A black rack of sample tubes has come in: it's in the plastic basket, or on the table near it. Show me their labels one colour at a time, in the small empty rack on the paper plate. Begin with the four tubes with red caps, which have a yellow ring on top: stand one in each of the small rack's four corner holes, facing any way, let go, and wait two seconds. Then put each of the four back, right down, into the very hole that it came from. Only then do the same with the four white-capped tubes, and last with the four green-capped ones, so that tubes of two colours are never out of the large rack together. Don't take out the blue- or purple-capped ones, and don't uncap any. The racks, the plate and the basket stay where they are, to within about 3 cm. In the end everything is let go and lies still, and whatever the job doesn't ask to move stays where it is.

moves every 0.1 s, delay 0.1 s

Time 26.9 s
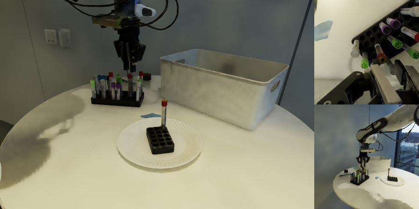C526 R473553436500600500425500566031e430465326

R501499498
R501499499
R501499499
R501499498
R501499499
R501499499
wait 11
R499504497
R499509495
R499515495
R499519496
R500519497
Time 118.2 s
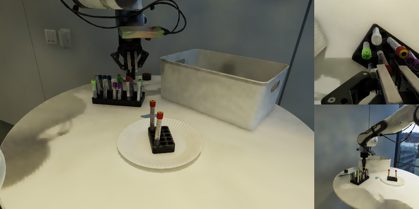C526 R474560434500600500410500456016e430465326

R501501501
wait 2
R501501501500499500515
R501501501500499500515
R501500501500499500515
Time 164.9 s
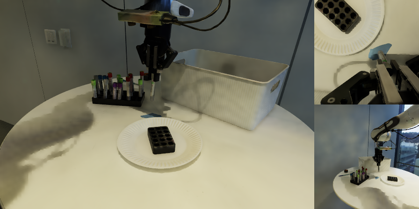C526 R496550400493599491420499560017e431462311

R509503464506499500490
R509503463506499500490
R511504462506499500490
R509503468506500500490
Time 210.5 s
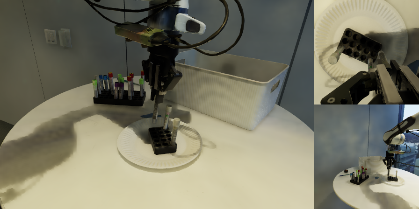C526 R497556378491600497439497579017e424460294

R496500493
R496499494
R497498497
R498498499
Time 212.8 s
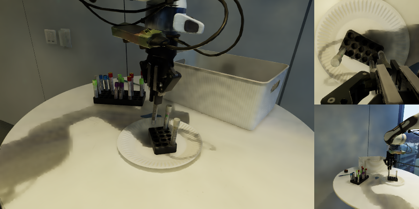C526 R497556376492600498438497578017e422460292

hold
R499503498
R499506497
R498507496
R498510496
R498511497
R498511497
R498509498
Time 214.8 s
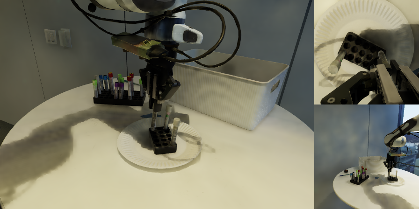C526 R496561375492600498438497578017e422460293

R500508499
R501507500
R501507500
R501505500
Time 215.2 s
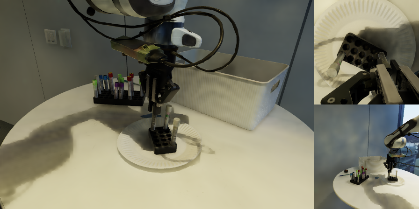C526 R496563375493600498438497578017e423460293

R501503500
R502502500
R502502501
R502502501
R502502501
R501502501
R501501501
R501501502
R501501502
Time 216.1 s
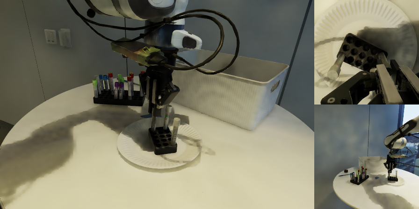C526 R496564375492600498438497578017e423460293

R501501502
R501501502
R501500502
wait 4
R499500500500500500514
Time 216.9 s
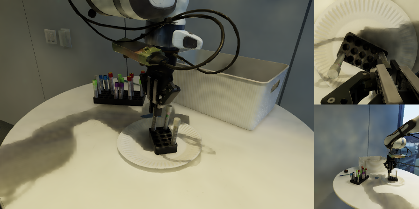C526 R496564375492600498438497578017e423460293

R499500500500501500514
R499500500500501500514
R499499500501501500506
R499498500
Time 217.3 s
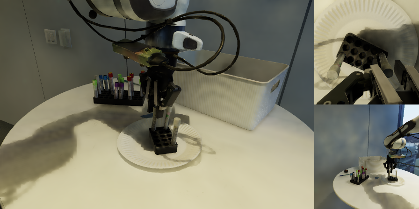C526 R496565375492600497438497578031e423460294

R499497500
R499497500
R498497500
R498497500
R497497500
R497498500
R496493499500500501500
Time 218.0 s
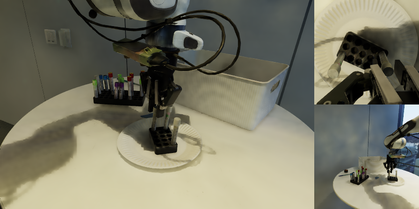C526 R497564375493600498438497578031e423460293

R496489497
R496482497
R495476497
R489472506
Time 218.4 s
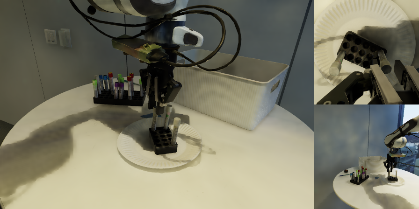C526 R497561375493600500438496578031e422460292

R483472514498499502500
R474477525498498501500
R469483532497497501500
R466488535497496500500
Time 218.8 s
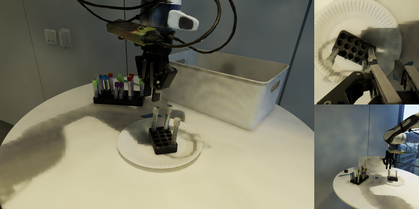C526 R491553381493600501437495577031e421460291

R466492536496496499500
R468495536496496499500
R469497537495496499500
R478500529495497499500
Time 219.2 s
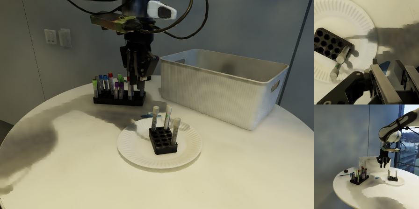C526 R482550391495600501433496574031e420460292

R479501530495497499500
R478502531494497498500
R475501535494496497500
R479502529494497498500
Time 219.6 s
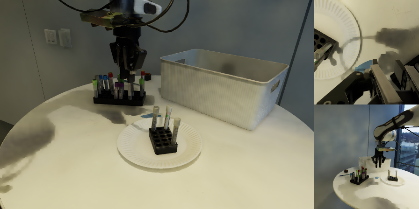C526 R473549401498600500430499571031e421460296

R479502530493496497500
R480503531492496496500
R478503535492495495500
R483503529492496495500
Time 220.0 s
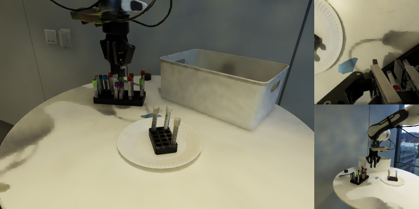C526 R466548409500600498427501569031e422460301

R482504530492496495500
R482504532492496495500
R478504536493496495500
R483505530493497496500
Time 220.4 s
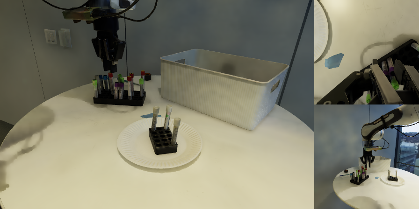C526 R459548418503600495424506565031e423460308

R482506531493497497500
R481507532494496497500
R479507536494496497500
R483507530494497497500
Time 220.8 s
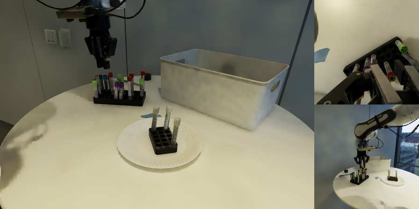C526 R450548428506600493422509561031e424462316

R484510528494498497500
R487512526495498498500
R488512524495498498500
R490512521495498498500
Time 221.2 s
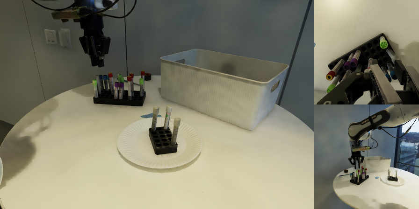C526 R444550436507600493420510559031e424464323

R492511517495499498500
R496512512496499498500
R499513508496500498500
R502515504496500498500
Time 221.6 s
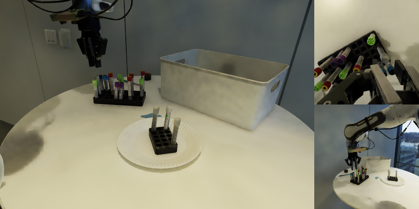C526 R441552440507599492419510558031e425465327

R502515504496500498500
R502516504497500498500
R502516505497500498500
R502514505
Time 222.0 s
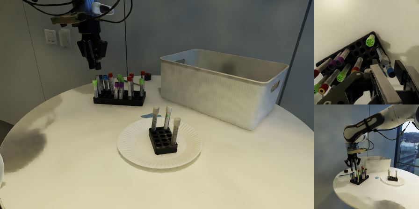C526 R441554440507599490419511558031e425466329

R502512505
R502509505
R502508505
R503507505
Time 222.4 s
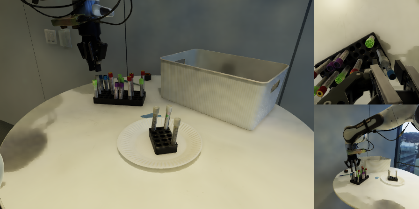C526 R441555440506599490419511558031e425466329

R503507505
R502507505
R502506504
R502503502
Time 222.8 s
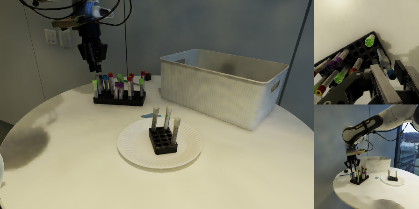C526 R441557441508599489419513558031e425467331

R502500501
R502498499
R501498498
R500498498
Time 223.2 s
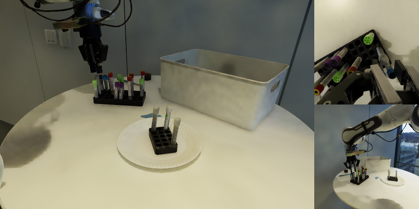C526 R442557442509599489420514558031e426467332

R499499497
R499499497
R499499497
R500499497
R500499497
R500499497
R500499497
R500499497
R500499497
R500499497
R500500497
R500500498
hold
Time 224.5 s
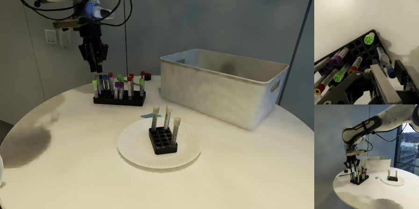C526 R442557441509599488420514558031e426467332

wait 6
R500504500
R500509499
R500515499
R501520500
R501520502
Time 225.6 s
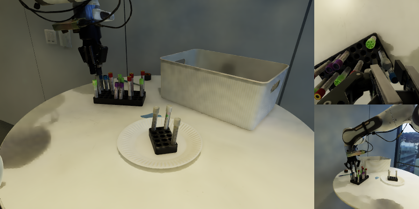C526 R442560440508599487420514558031e426467331

R501520503
R501514505
R501509506
R502505507
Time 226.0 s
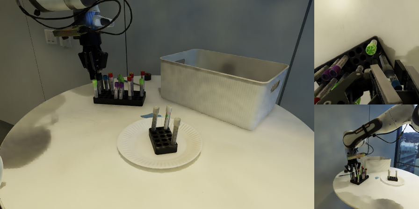C526 R442564438508599487419514557031e426467331

R502503508
R502503508
R502503508
R501503506502500500470
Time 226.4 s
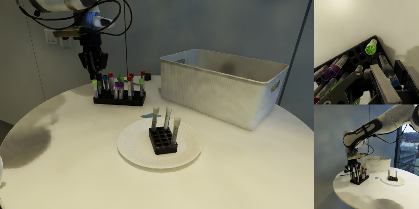C526 R442564439508599487419514557031e426467331

R501503504501500500470
R501503503501500500473
R501503502500500500483
R501502502500500500485
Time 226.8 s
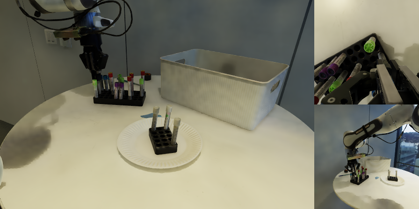C526 R442564440508599489419513558016e426467331

R500502501500500500485
R500502501500500500485
R500502501
R500502501
R500502501
R500502501
R498497499498500500490
R497493498
R496488498
R496484498
R495477499
R494471499
R495461499
R495454498
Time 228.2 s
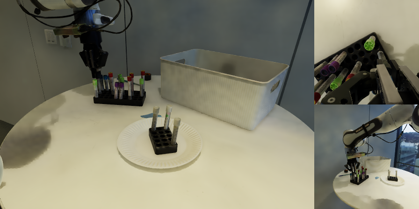C526 R442560441508599489419513558016e426467331

R498443493
R501435487
R508439475499500501490
R514447466
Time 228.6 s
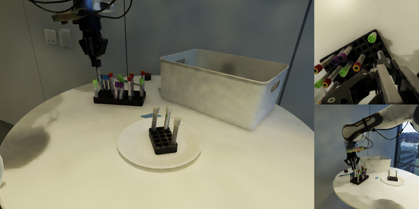C526 R443549441509599489420514558016e425466330

R517457459500499503490
R520469453500499504490
R520479448500499505490
R520485445500499505490
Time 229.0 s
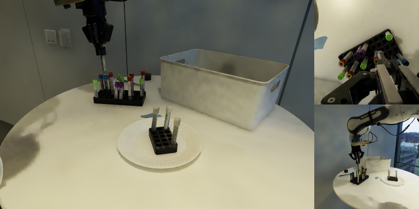C526 R452538433509599490420513559016e425463322

R512489454500499505490
R511491455501499505490
R512493455502499505490
R515495452503499505490
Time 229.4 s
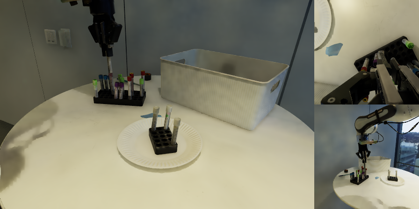C526 R458538423506599489420512559016e424461314

R511494461503499504490
R512496460504499505490
R512497459504499505490
R515499456505499505490
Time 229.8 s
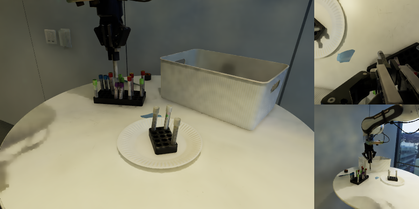C526 R465538411503599490420509559016e423460306

R511497463504499504490
R511498463504499504490
R511498462504499505490
R514500459505499505490
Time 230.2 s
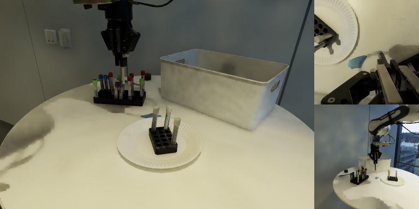C526 R472540401501600491420506560016e422460299

R510499466505499504490
R511499465505499504490
R511499463505499504490
R515500460504499504490
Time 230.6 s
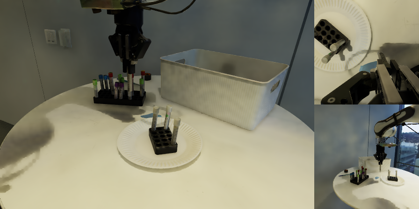C526 R478542393498600493420503560016e421460294

R510499467504499504490
R512500467504499503490
R513501466504498503490
R516502462504498503490
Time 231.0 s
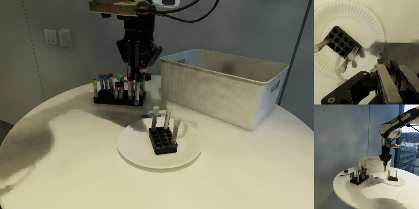C526 R485544382494600494420499560016e420460289

R512500469504499502490
R513500468504499501490
R514501466503499500490
R518503462503498500490
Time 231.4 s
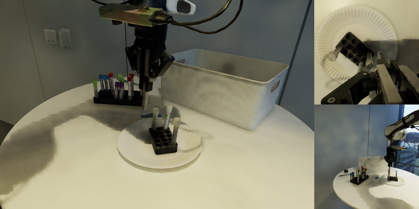C526 R491547373492600496421496561016e420461286

R514501468502498499490
R512503471
R509503475
R509504477
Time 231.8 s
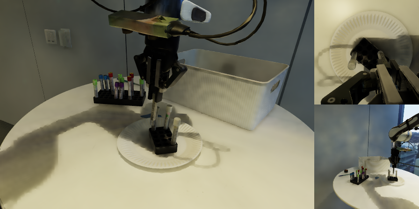C526 R497550365491600497421495561016e419461284

R508503478
R507501481
R503498486
R500498490
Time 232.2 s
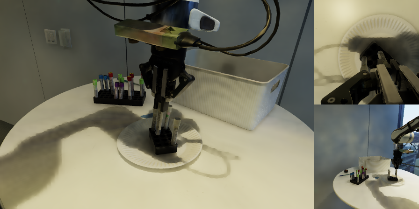C526 R500553360491600497421495561016e419461283

R499499493
R498501493
R498502493
R499502493
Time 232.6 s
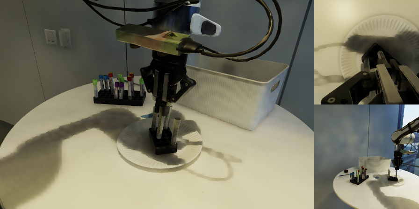C526 R500555359491600497421495561016e419461283

R499501494
R499498494
R499496495
R499494495
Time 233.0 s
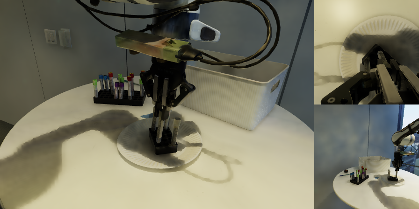C526 R500557359491600497421495560016e419461283

R500493496
R500493496
R500493495
R499493496
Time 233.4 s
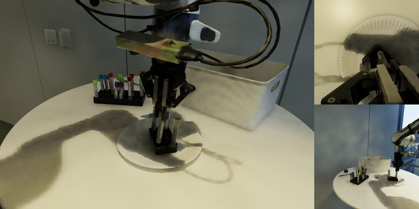C526 R500557359492600497420495560016e419461282

R498494497
R497496498
R497498499
R497500499
